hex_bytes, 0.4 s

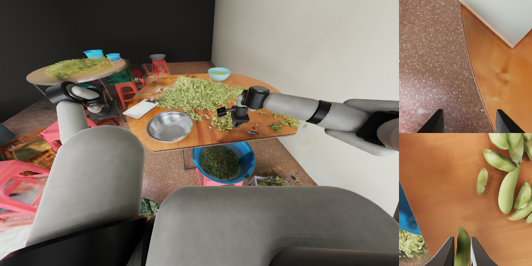R 192 399 440, -1 100 7, 3 -7 100, 12. L -429 340 457, -21 77 60, 94 -1 34, 37. Base. Camera 468, 0 72 70, 100 0 0

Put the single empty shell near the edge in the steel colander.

ACA7FA7A07E581178EEB7800800800800800800965800800800
